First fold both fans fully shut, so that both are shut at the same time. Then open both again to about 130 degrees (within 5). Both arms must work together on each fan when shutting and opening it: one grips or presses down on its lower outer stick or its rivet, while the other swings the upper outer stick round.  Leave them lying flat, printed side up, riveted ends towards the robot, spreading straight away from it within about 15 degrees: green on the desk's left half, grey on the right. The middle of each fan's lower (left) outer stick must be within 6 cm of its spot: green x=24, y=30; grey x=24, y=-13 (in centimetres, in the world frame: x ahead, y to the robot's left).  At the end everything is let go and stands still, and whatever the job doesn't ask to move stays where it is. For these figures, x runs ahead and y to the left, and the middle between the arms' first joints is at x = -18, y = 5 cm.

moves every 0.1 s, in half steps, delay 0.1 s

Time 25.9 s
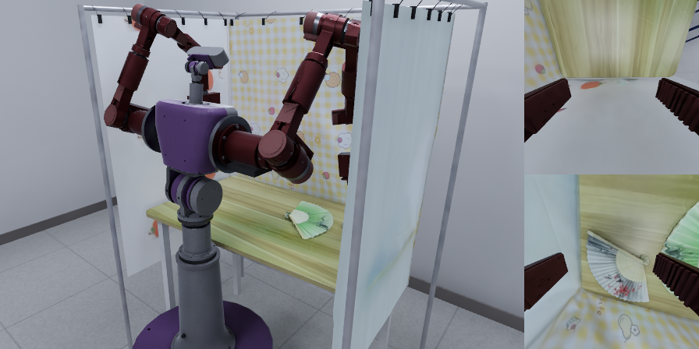C520 R594643580513599489411516543092e557499534 L436607696501600499437500422092e413492617

R507530496487452506500e522520520
R507528496488454508500e520520520
R507528496490458506500e518520519
R506526498490460506500e517518517
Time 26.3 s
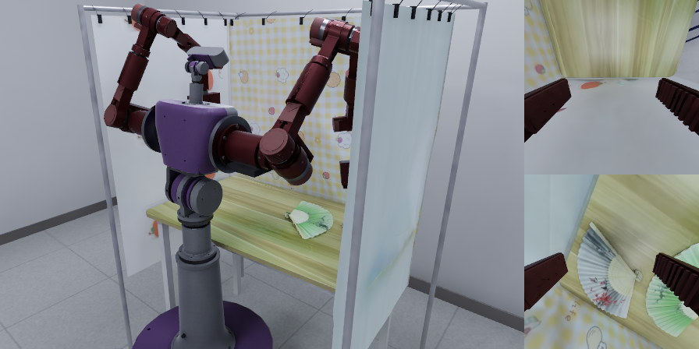C520 R596649580512598486401513507092e562503538 L436607696501600499437500422092e413492617

R505526496490460506500e517518517
R505522496491464505500e514516514
R505522496492466506500e513516512
R506520498492470506500e513516512
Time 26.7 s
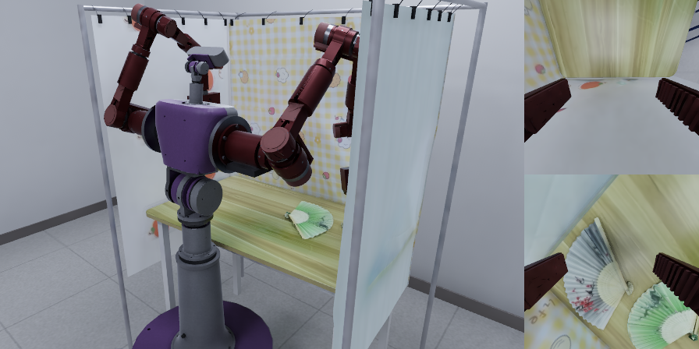C520 R597654579512598482403508477092e566507541 L436607696501600499437500422092e413492617

R505518496493472504500e512514511
R505516496494476505500e508512509
R503514497494480505500e508510509
R502512499497482503500e506508508
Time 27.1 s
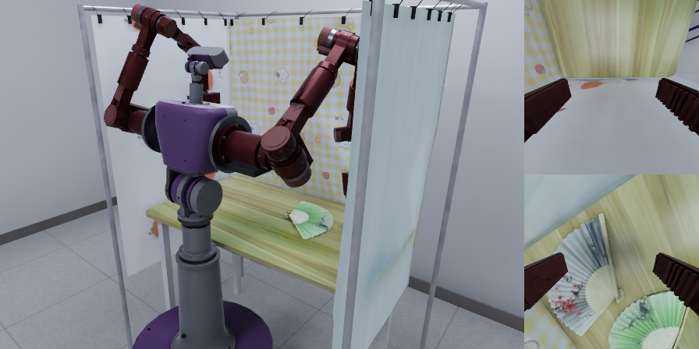C520 R598658579512597480409502458092e568510544 L436607696501600499437500422092e413492617

R500508497497486503500e504506505
R503504500496490501500e503504503
R502504499497494500500e503502503
Re500498500
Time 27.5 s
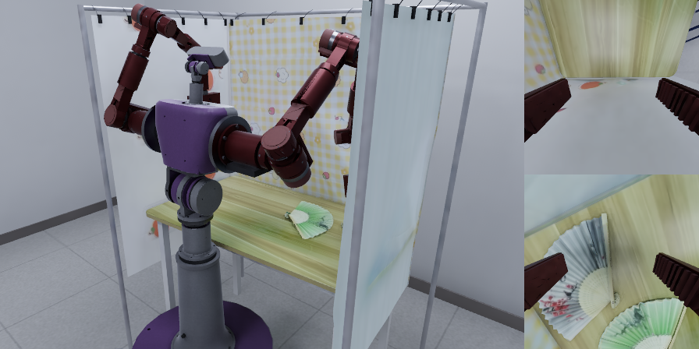C520 R599660578512597479413500450092e569512545 L436607696501600499437500422092e413492617

hold
hold
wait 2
R503504500500496500490
R504510502500490500490
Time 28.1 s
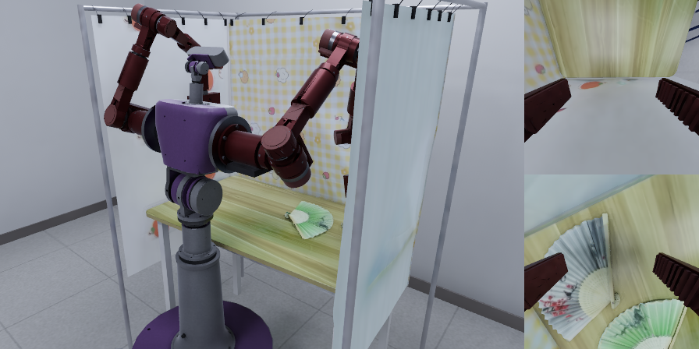C520 R599660578512597479414500449089e570512545 L436607696501600499437500422092e413492617

R503514503500488500486
R505514503500488500488
R504518499500494500495
R502522496
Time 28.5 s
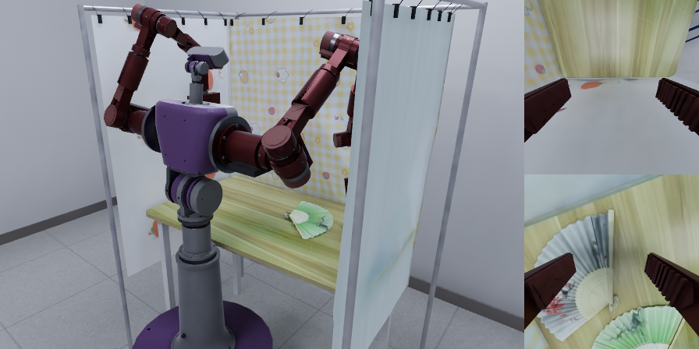C520 R600663579514597480418500442074e570513546 L436607696501600499437500422092e413492617

R500512497
hold
hold
hold
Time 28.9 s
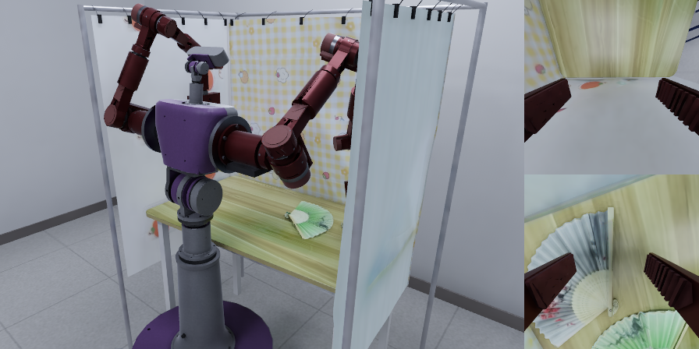C520 R600665579514597480419500442073e571515547 L436607696501600499437500422092e413492617

R503510497500500500495
R505520493500500500495
R505528490500500500491
R506530492500500500491
R507534489500500500491
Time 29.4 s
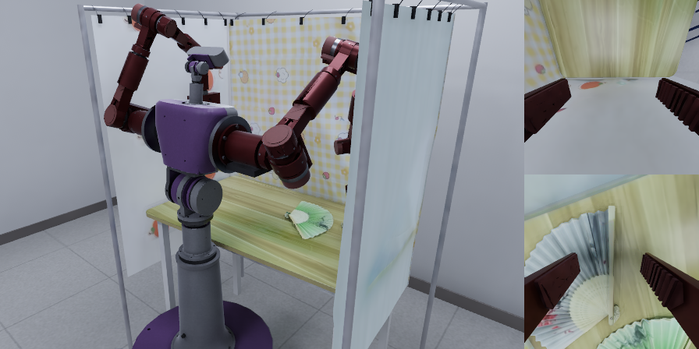C520 R601669578514597481419500442065e572516549 L436607696501600499437500422092e413492617

R507532489500500500491
R506532492498500501491
R503532495500500500491
R502526496500500500491
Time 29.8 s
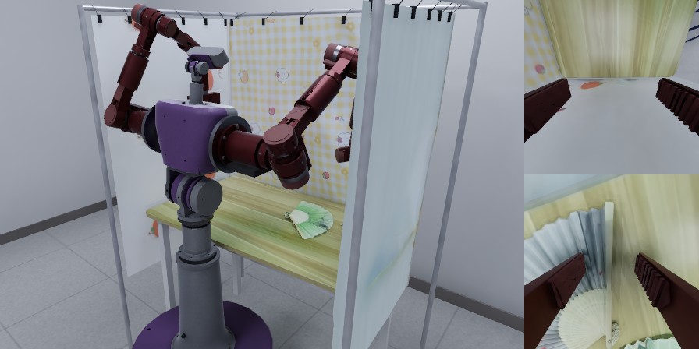C520 R602676576514597480419500442051e574521552 L436607696501600499437500422092e413492617

R502518499500500500491
R500510500500500500491
R500502500500500500491
R500500500500500500491
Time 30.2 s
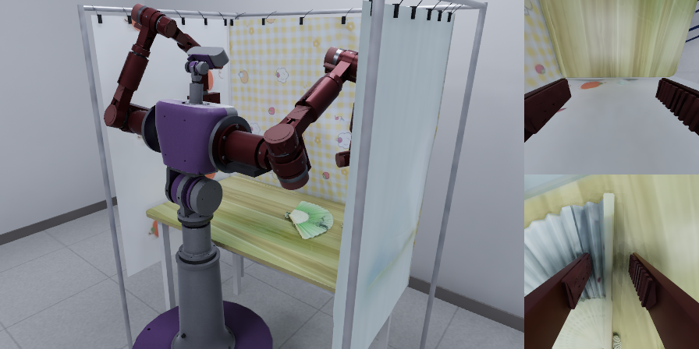C520 R602680575514597480419500442038e575523554 L436607696501600499437500422092e413492617

R500500500500500500491
R500500500500500500491
R500500500500500500491
R500500500500500500491
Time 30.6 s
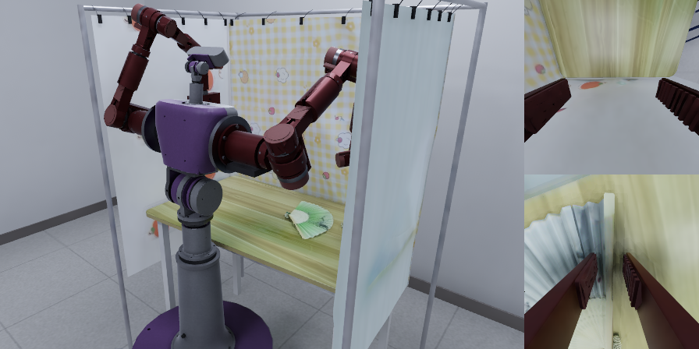C520 R602680575514597480419500442025e575523554 L436607696501600499437500422092e413492617

R500500500500500500491
R500500500500500500491
R500500500500500500494
hold
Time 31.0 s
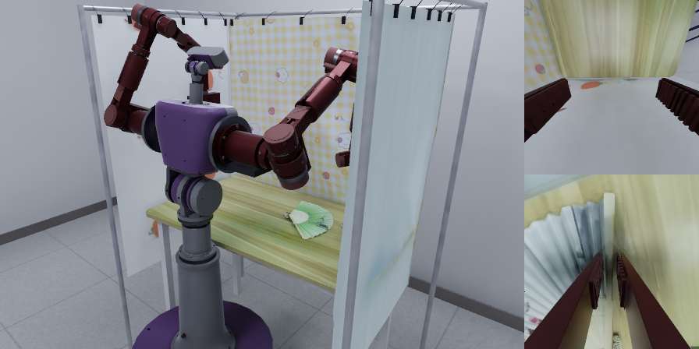C520 R602680575514597480419500442013e575523554 L436607696501600499437500422092e413492617

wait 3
R500502500
R500504500
hold
hold
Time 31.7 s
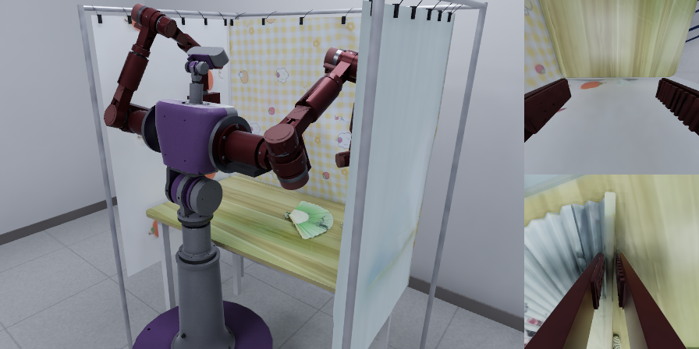C520 R602680575514597480419500442011e575524554 L436607696501600499437500422092e413492617

R500500500500500500495
R500500500500500500495
R500502500500500500495
R500502500500500500495
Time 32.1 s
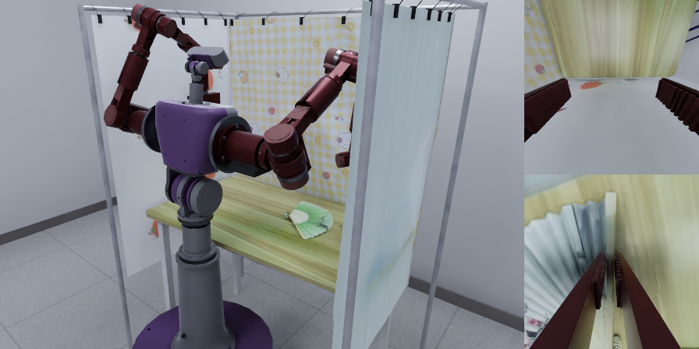C520 R602680575514597480419500442009e575524554 L436607696501600499437500422092e413492617

R500500500500500500495
R500500500500500500506
hold
hold
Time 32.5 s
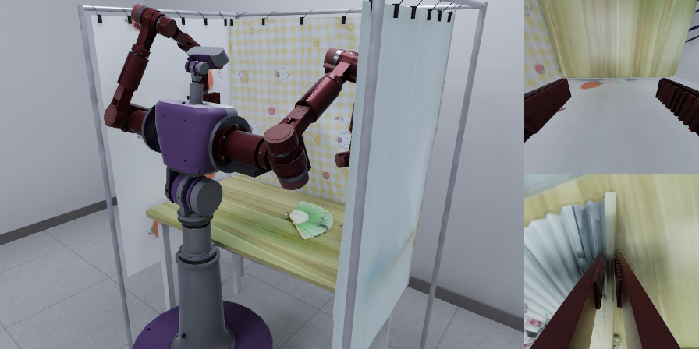C520 R602680575514597480419500442009e575524554 L436607696501600499437500422092e413492617

hold
R497484497
R496470495
R488454495
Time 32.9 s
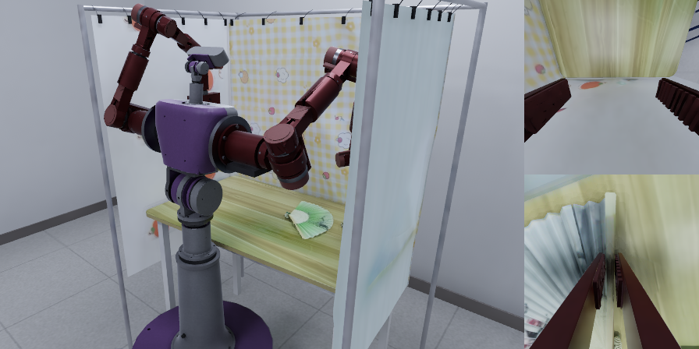C520 R602678575514597480419500442009e574522553 L436607696501600499437500422092e413492617

R477444488
R479450491
R484462493
R492480496
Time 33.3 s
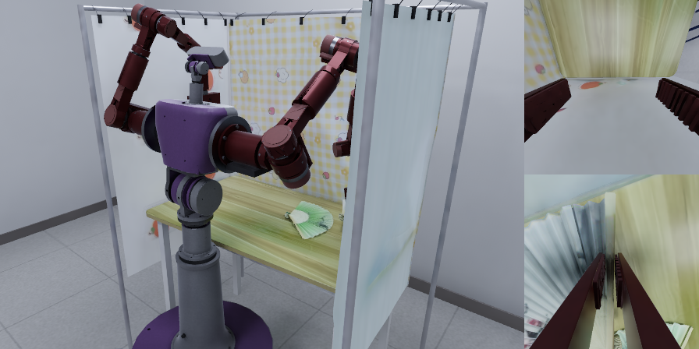C520 R599669573514597480419500442009e571515548 L436607696501600499437500422092e413492617

R497494500
R500498500
hold
R480500507500504500500 L505506493499492498500
R461500512500506500500 L511512485499486496500
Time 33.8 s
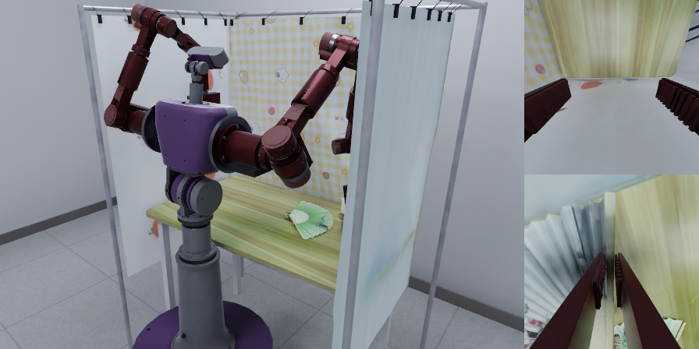C520 R597667573514597480418500443009e569513547 L436607695501600499438500422092e413493617

R445500518500506500500 L514518480499480496492
R433500523500508500500 L516520479496476495492
R418502527500510500500 L524528469495468494489
R408502531501512502500 L530536461495460491490
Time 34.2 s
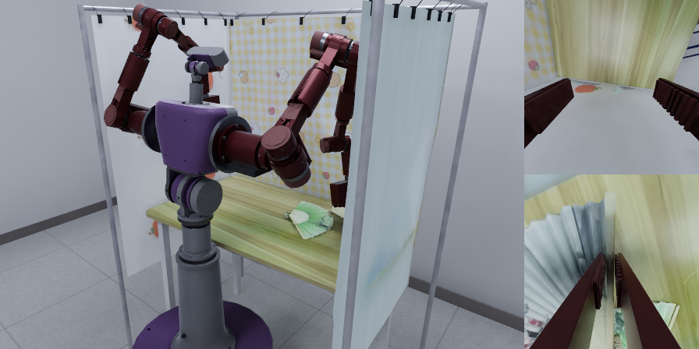C520 R584667577513597479415500448009e563512552 L440610691505600497452500412083e415493615

R404500532501512502500 L534542453492454491486e495498494
R404500532500512500500 L537544450489450491488e486492502
R401500532500512500500 L540546448488450489485
R401500532500512500500e474506522 L538546449488450489488
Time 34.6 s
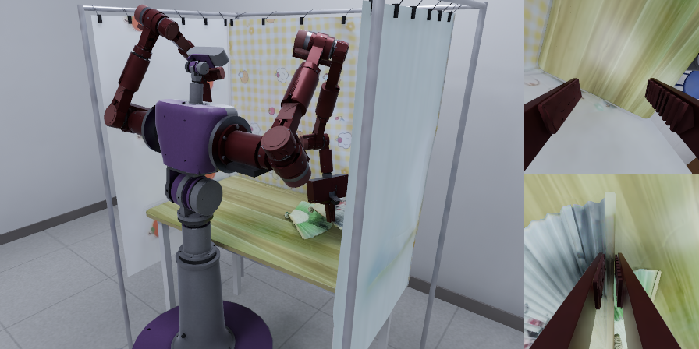C520 R566667583510597479410500456009e553511558 L446619682512599495482497402068e415494613

R402500533500512500500e484510519 L535546449487450490485e495496510
R402500533500512500500 L537548448485448492488e487490522
R402502530500512500500 L538546449484450493486
R401502532500512500500e479516525 L538544449482450491488
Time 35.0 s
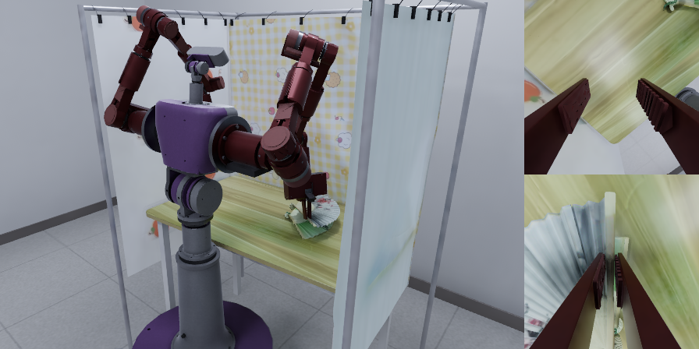C520 R541667591507597478406500467009e545513564 L456630670524597491526485405046e415494615

R401500532500512500500e489522525 L538546446481450493485e500496537
R402502530500512500500 L537546450479452494488e494492552
R402502530498512501500 L537546450479452494485
R401502532498512501500e481528530 L537546448478450495488
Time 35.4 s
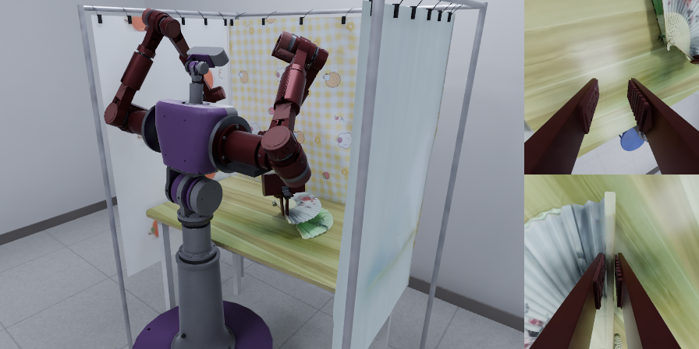C520 R520667598506597478403500476009e539516570 L464639659533594488558470424026e417494622

R401502532500512500500e487534532 L537548448475452495487e503502584
R399502533500512500500 L537550448475452495489e498504612
R401502532500512500500 L531550453475460492493
R401502529498512501500e531574542 L523556465478468493500
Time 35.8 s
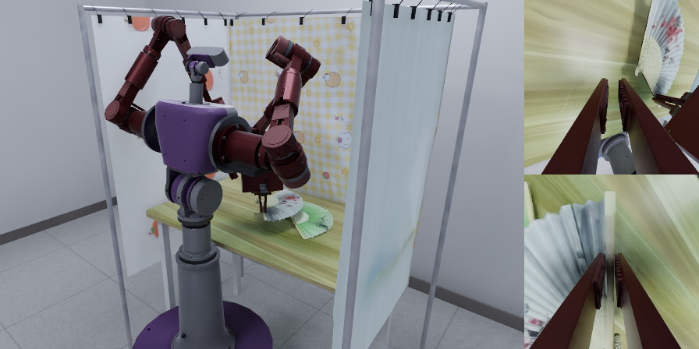C520 R499667605503597477401500487009e535524577 L472650648542590485578456455007e420496637

R400502530498512501500e537594547 L512554480485480492495
R402504530498512501500 L504552489489490491500e544552565
R430522520498508501500 L499548496492494491500e546552548
R452540512498504501500e528614534 L496546498494496492500
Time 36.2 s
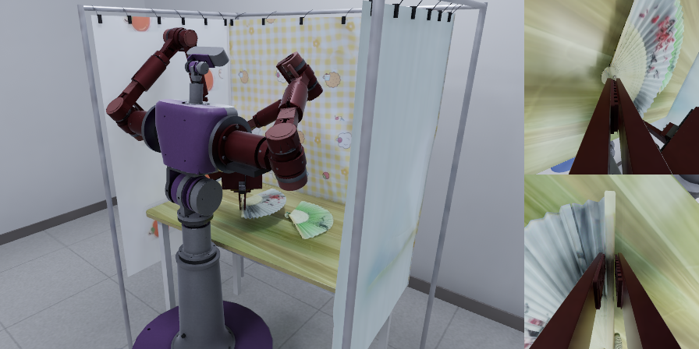C520 R479668612501597476400500496009e540543586 L475661644550585482579447470000e427505655

R478542505e524590522 L496542501496498493500
R493540498 L496542498496500493500
R499536498 L496534498496500495500e519546547
R500530500e518552506 L497524500497500497500e505534546
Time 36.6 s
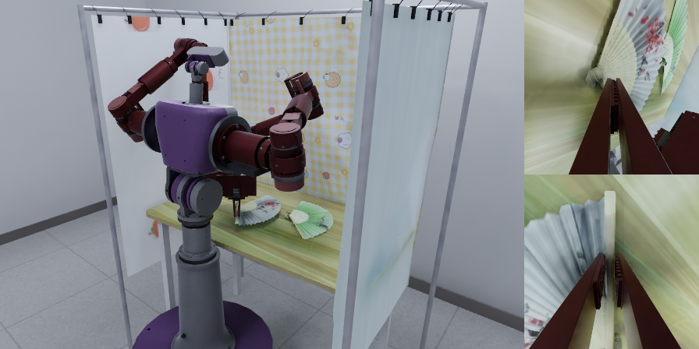C520 R475677613500597475400500497009e543559591 L474669644555581479576442472000e435516661

R499516498e517540501 L498512501
R499504498
hold
hold
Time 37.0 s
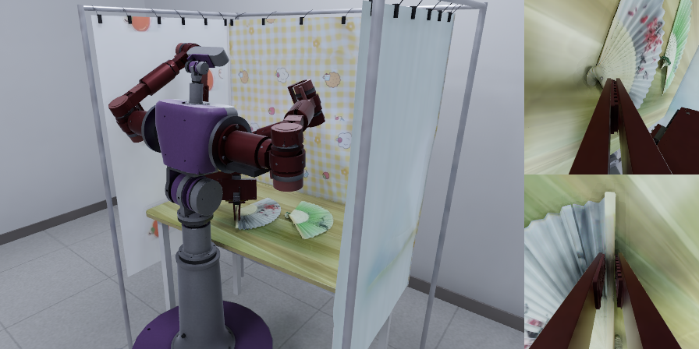C520 R475680613500597475400500497009e545565591 L474672644556580479576441473000e436520666

L507512502
L510524502
L508524501
L508522501
L506516500e503520521
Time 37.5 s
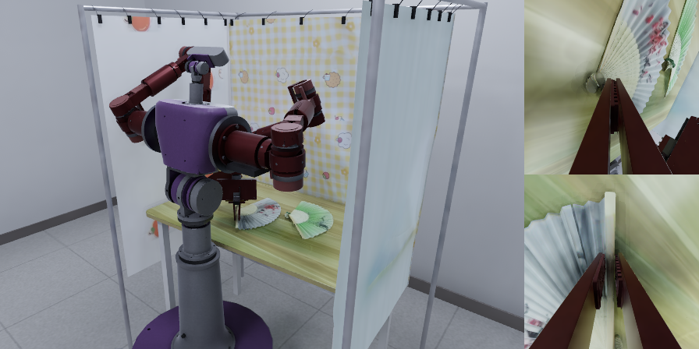C520 R475680613500597475400500497009e545565591 L476676644556580479576441473000e439523667

L502510499e495512522
L500506500
L500506500
L500508500
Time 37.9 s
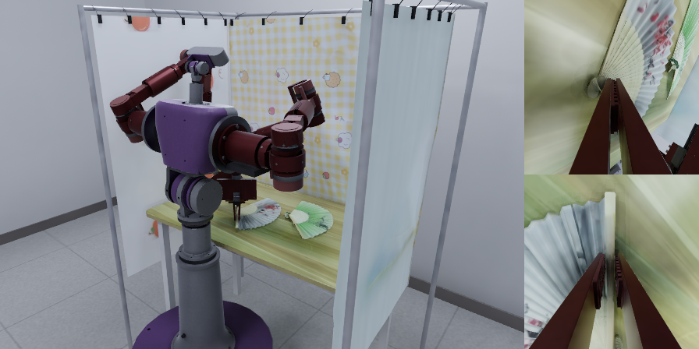C520 R475680613501597475400500498009e545565591 L476678644556580479575440473000e439526670

L500508500
L499504498
hold
hold
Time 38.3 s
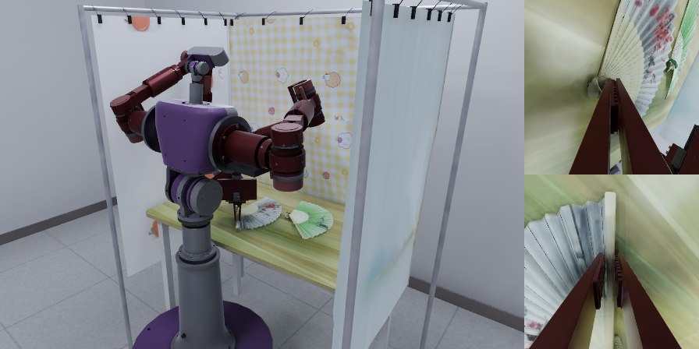C520 R476680612501597475400501498009e545565591 L477678644557579478575439473000e440527670

hold
R506500500500496500500
R511500501500492500500
R513500502501488502500e523532496
R514500501500486500500e527542495
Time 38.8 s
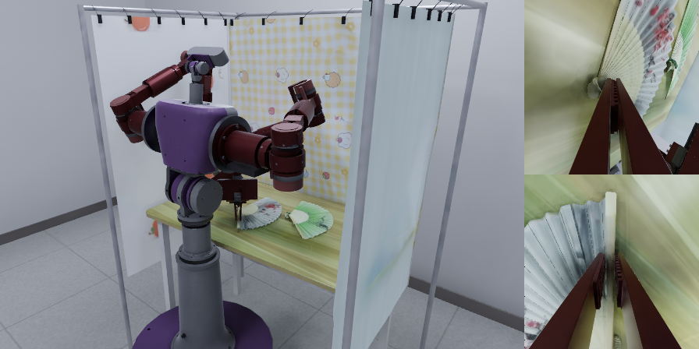C520 R477680612502597475400501494009e546566591 L477678644557579478575439473000e440527670

R518502500500482500500
R524500503500478500500
R531500508500474500500
R533500508500470500500e523530493
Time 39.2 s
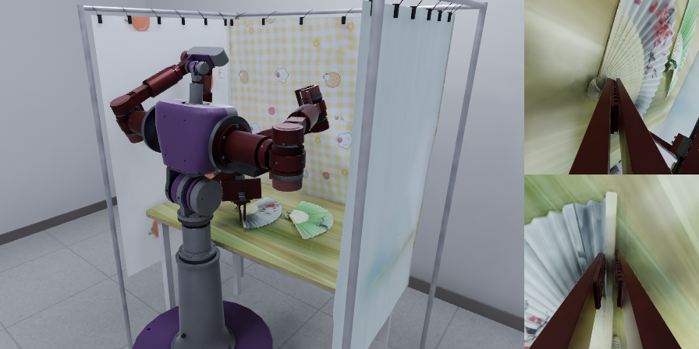C520 R482680613506597475402500478009e550571590 L477678644557579478575439473000e440527670

R536500511500466500500e528536492
R539500514498464501500
R541500520498460501500
R542498525500458500500
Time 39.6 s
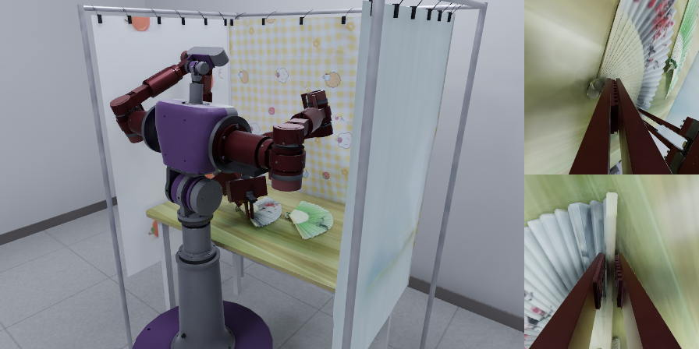C520 R489680615511597477410500456009e553574589 L477678644557579478575439473000e440527670

R540498529500458500500e513514494
R538500533501456502500e515520496
R533500535500456503500
R531498539498458501500
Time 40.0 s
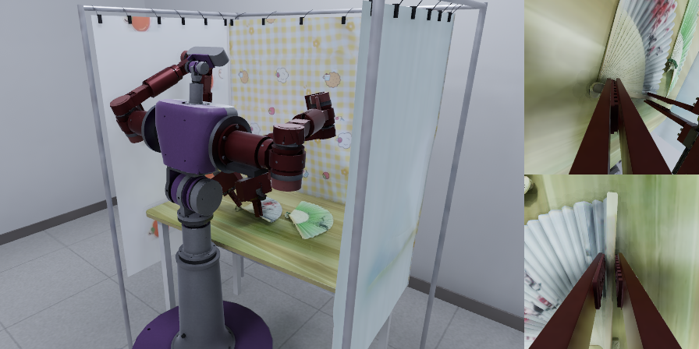C520 R499680622518597482434498425010e556576588 L477678644557579478575439473000e440527670

R527500540500458500500
R523500543500456500500e498516501
R520498546500458500500e498520501
R516500547500460500500
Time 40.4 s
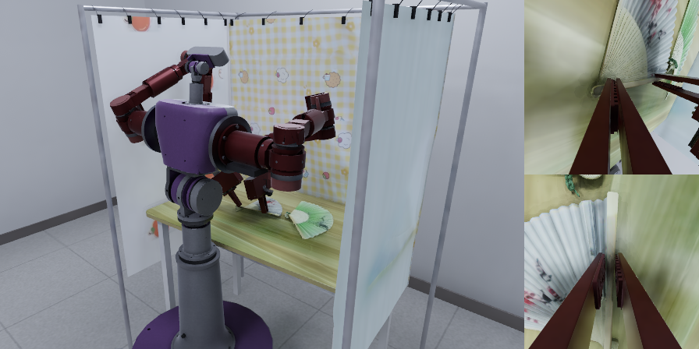C520 R505680631523597488463497407010e556577588 L477678644557579478575439473000e440527670

R512500548498458501500
R507500549498456501500
R502498548499458498500
R499498548499458498500e484520506
